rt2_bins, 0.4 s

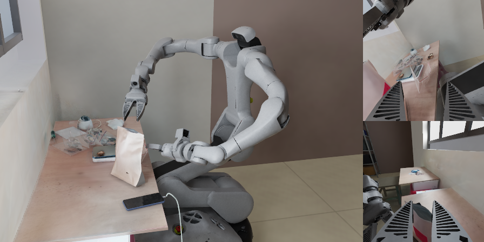R 306 76 277, 40 84 -36, 90 -43 -1, 48. L 196 106 118, 22 -92 -32, -89 -5 -46, 103. Base. Camera 664 1619 834, -34 -88 -34, -93 36 0

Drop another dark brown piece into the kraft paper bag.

0 118 87 120 113 131 133 152 128 128 128 128 128 128 34 128 128 128
